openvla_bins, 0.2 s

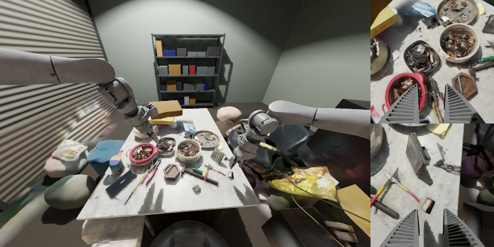R 300 253 634, -2 78 62, 99 -9 14, 52. L -184 89 626, 13 59 80, 77 45 -45, 54. Base. Camera 665, 0 -84 -54

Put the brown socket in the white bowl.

127 132 131 125 142 138 109 128 128 128 128 128 128 117 128 128 128
